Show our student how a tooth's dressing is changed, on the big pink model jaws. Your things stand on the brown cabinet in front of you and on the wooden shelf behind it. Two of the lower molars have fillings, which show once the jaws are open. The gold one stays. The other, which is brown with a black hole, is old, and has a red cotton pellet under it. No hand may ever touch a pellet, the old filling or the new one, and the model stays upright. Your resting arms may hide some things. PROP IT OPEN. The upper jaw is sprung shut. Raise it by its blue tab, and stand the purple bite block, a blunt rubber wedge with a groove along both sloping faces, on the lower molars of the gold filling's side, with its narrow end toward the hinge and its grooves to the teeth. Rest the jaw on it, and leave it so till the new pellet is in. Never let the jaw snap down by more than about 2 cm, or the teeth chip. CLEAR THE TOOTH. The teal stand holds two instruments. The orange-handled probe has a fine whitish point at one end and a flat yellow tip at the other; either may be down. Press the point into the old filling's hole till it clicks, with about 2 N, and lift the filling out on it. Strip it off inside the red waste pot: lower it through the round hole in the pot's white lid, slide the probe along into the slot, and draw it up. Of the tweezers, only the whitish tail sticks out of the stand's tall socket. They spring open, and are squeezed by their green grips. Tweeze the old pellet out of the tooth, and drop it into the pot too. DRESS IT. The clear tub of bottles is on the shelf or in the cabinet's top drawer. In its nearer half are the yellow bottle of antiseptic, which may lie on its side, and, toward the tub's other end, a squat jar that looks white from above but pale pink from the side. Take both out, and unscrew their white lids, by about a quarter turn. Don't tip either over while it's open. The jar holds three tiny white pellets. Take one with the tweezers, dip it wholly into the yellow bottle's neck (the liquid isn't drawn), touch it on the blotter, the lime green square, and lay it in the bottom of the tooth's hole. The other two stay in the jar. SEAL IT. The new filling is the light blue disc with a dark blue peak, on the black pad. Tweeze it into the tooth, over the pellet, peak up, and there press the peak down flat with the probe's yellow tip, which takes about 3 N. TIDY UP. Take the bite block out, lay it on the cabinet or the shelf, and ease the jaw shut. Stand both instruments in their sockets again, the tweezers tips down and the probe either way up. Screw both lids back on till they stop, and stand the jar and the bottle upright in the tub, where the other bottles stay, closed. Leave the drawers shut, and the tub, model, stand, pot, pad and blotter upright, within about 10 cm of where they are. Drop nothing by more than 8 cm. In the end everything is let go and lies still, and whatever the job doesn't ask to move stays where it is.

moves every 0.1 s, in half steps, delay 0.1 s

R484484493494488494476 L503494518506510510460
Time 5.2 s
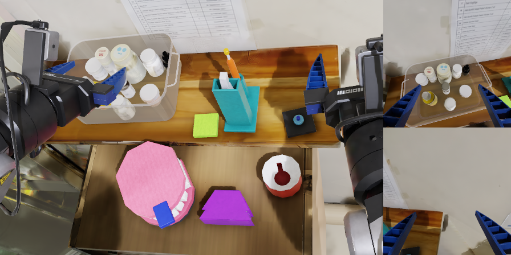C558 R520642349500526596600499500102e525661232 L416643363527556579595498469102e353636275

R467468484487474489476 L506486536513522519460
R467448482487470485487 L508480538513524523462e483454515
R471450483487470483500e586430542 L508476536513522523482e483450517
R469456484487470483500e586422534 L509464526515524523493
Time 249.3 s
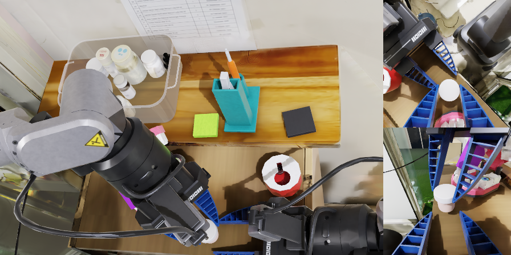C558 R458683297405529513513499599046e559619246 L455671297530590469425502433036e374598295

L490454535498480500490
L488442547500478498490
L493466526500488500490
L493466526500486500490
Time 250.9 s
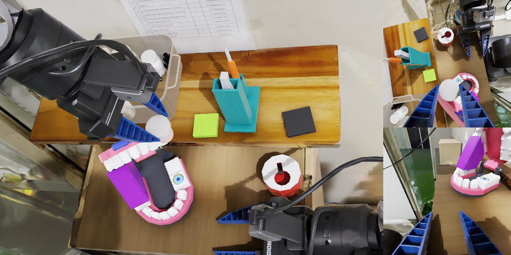C558 R458683297405529513513499599046e559619246 L446636329543590490475502403036e371579290

L482494545500476502490
L477500557500468502490
L484502539500478500490
L486514537500480500490
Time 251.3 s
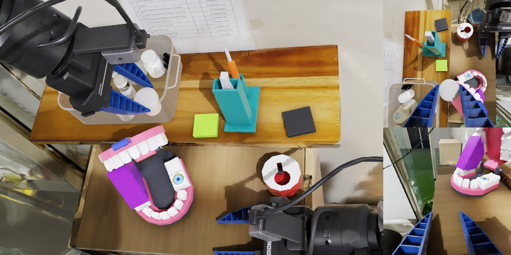C558 R458683297405529513513499599046e559619246 L442634339544590499494502400036e371578290

L479526553500472500490e506500502
L480526541498478502490e506498502
L480526537498478502490
L480534547500472500490
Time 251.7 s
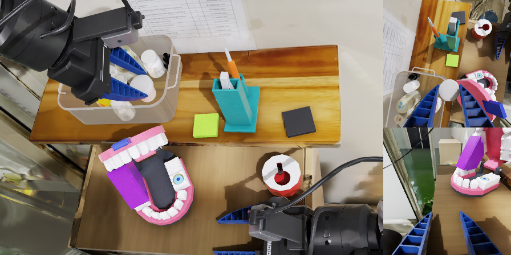C558 R458683297405529513513499599046e559619246 L438638348544590506510502401036e372579291

L478536541500478502490
L478534539498478502490
L476536549498472500490
L476534541498478500490
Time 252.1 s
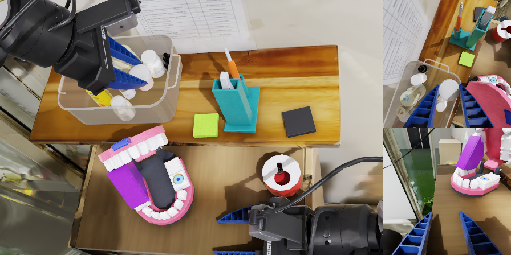C558 R458683297405529513513499599046e559619246 L434644357542590514528502404036e373581292

L468514534500480500490
L460500534500478500490
L469498524500486502490
L492520508
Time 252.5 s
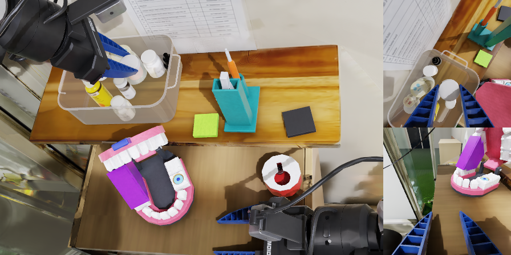C558 R458683297405529513513499599046e559619246 L428646365540590520542502409036e374583293

L506534502
L504540500
L504532502
L504526500
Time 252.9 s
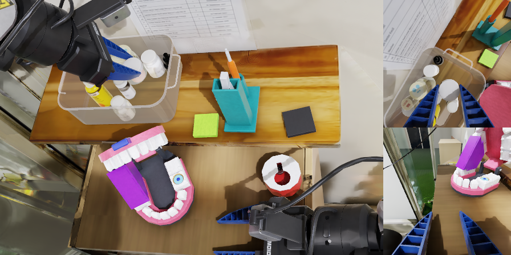C558 R458683297405529513513499599046e559619246 L428651366539590521543502410036e374585293

L504522500
L502520500
L502520500
L502518500
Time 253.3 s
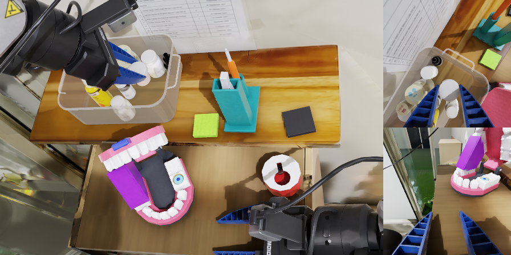C558 R458683297405529513513499599046e559619246 L429655366539590521543502410036e375587294

L502518500
L502514500
L500508498
L498504500
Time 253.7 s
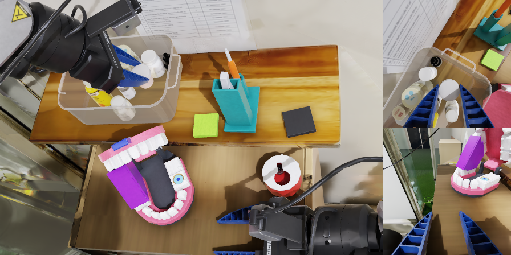C558 R458683297405529513513499599046e559619246 L429657366539590520543502410036e375588294

hold
hold
L500504498
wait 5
L502520500
L502536502
L502538500
L502528502
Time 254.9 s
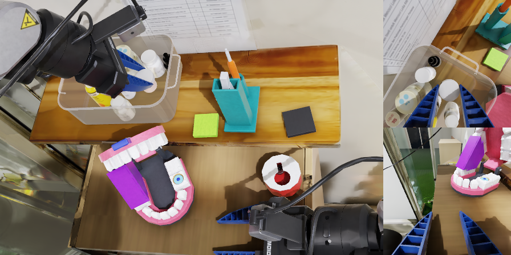C558 R458683297405529513513499599046e559619246 L430662366539590520543502410036e375590295

L502522502500500502490
L500520500
L500516502
L500514502
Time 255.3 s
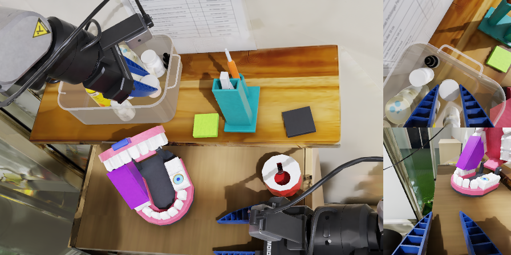C558 R458683297405529513513499599046e559619246 L430667366538590520543502410036e376592295

L502512502
L500512502
L498512500
L498508500
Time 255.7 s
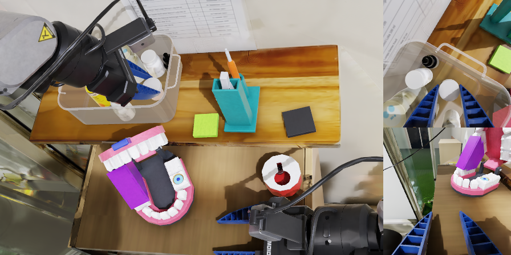C558 R458683297405529513513499599046e559619246 L430669366538590520543502410036e377593296

hold
hold
hold
hold
R501476482502498498485 L500500502498498500514
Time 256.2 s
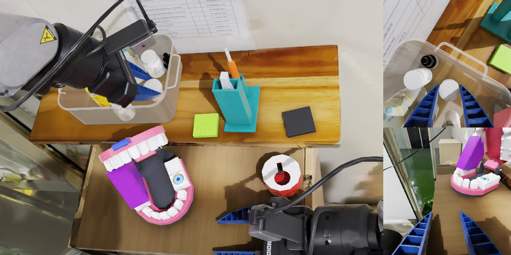C558 R458683297405529513513499599046e559618246 L430670366538590520543502410036e376594296

R502452464506494498485 L500500502498498500513
R502444458508494498492 L502500498500500500510
R486428493518488491500 L488468493
R469410522525480487500 L471434487
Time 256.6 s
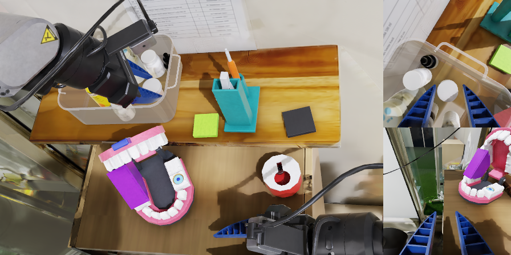C558 R458674291405531511510495599032e562611244 L430669366538591520543502410048e376593295

R458402548531478486500 L469416488
R457412556531478486500e471456554 L473418487
R461430554527480489500e467472552 L479436475502508504500
R465440554524484491500 L480454463504516510500
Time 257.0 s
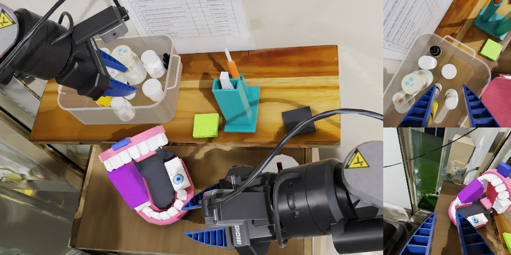C558 R450656299408539503493475597032e558601252 L423655362537591519542502409048e369585292

R469450552520486491500 L480464455507522514500
R480468533512492495500 L487478475504512510500
R480474535512492493500 L487478475502512508500
R474470547516488491500 L480472461505518512500e475486481
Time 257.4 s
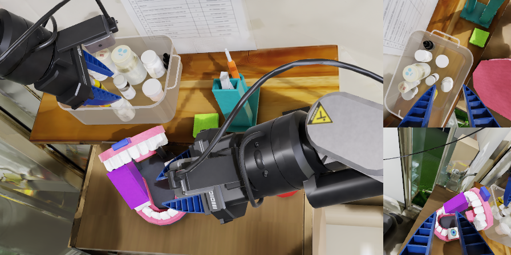C558 R445648308410543500483465592032e552596260 L420649355532593518531508405048e364579288

R467460560520486491500 L478464457507520514500
R480474539512492495500 L493474474504512508500
R478472539512492495500e465500528 L491478476504512508500
R474470549516488493500 L484476465505516512500
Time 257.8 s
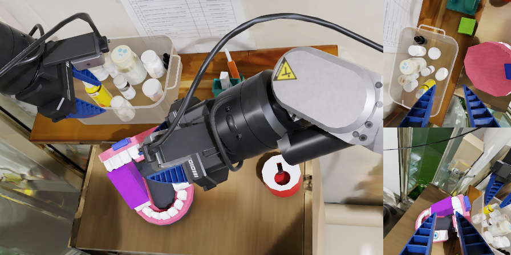C558 R441642316412548497474458587032e544593267 L416645348526595518519513403048e359576284

R463456560520488493500 L482470461507520514500
R476474539512494495500 L491480476504512508500
R489488517 L488482469505516512500
R500500504 L482482451507526520500
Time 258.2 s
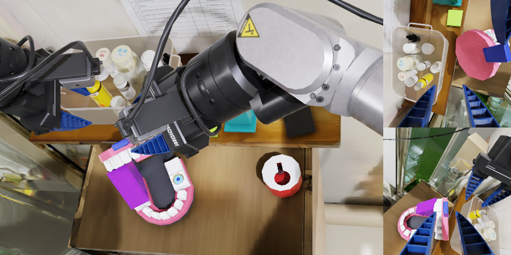C558 R436637325414552496467451581032e536592273 L412641341520596518506517402048e356573280

L483484447509532520500
L485492449509532520500
L490502450509530522500
L494508452509530522500
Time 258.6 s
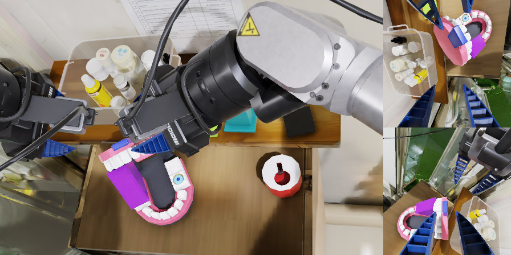C558 R436637325414552496467451581032e535592273 L409640330510597520482521404048e352571276

L496518454509532522500
L496526458509532522500
L498532458507530522500e500508506
L500532460507530522500e504510510
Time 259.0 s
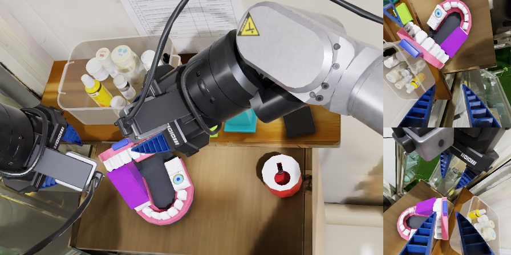C558 R436637325414552496467451581032e535592273 L407644321499597525457523413048e351570274

L504536462507532522500
L506538464509530522500
L508540466507530522500
L510540467507532522500
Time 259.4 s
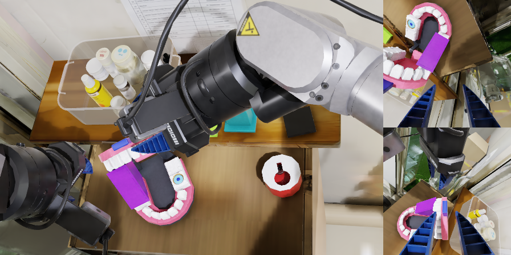C558 R436637325414552496467451581032e535592273 L408652313491594533435519426048e354571278

L517536473507530522500
L523534475507530524500
L535526488507530522500
L542518498507528520500
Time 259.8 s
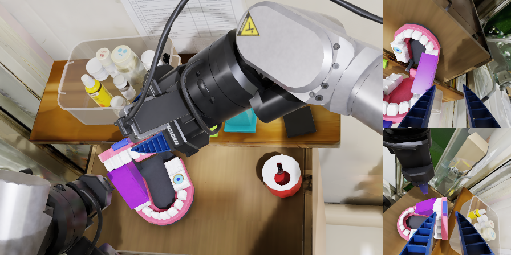C558 R436637325414552496467451581032e535592273 L412659308485590540418511444048e364571284

L532510504507518514500e565486517
L524508509504512508500e548486508
L523506515504508508500
L521506515502508506500
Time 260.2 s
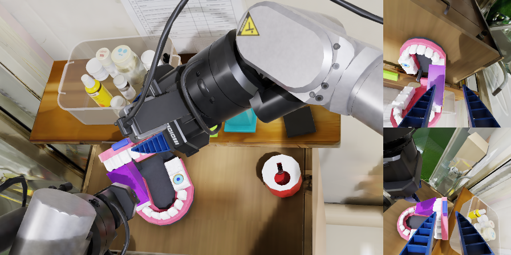C558 R436637325414552496467451581032e535592273 L419662308482587546411505455048e376570288

L519504513502506506500
L514504509502504504500
L512504507502504504500
L510504509502504504500
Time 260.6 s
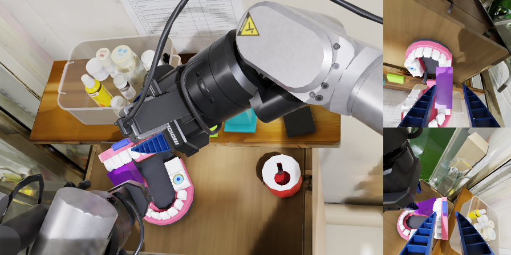C558 R436637325414552496467451581032e535592273 L422663310482586548409503460048e381571290

L512504509502504504500
L510504507502504504500
L504502504
hold
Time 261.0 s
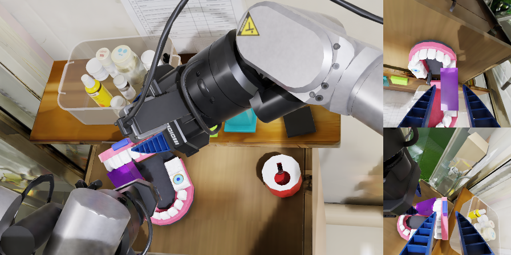C558 R436637325414552496467451581032e535592273 L424664312481585549407501463048e384572290

hold
hold
R488506501 L498514510498498500500
R478512499 L497526516
R478514497 L495528516
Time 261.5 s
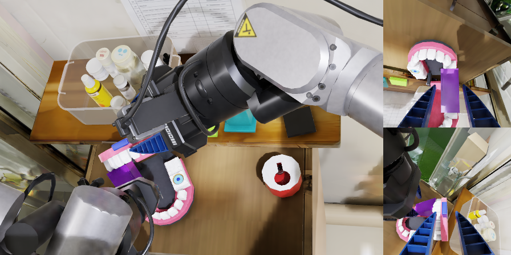C558 R434637325414551496467451581032e535593274 L424665313481585549407501462048e384573291

R488508499 L496516508
R490508498 L496512506
R488508499 L498512508
R488508499 L496514508
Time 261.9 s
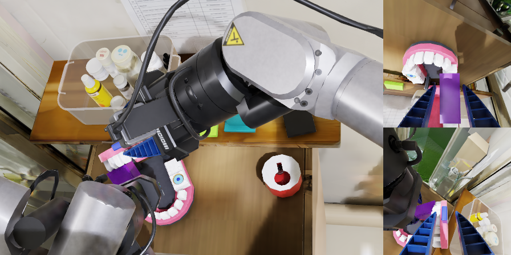C558 R431639325414552496467451581032e533594275 L423669315481585548407501462048e384575292

R490508498 L498514506
R490508498 L498514506
R488508499 L498512506
R492506500 L498510506
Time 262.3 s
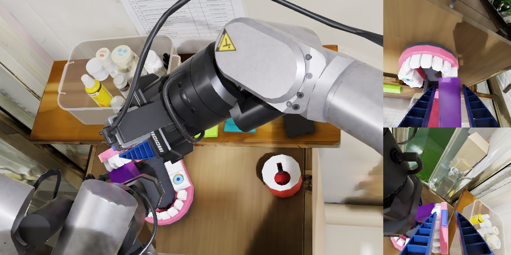C558 R429640325414552496467451581032e532594276 L423672317481585548407501462048e384577293

R498504500 L500506504
hold
hold
hold
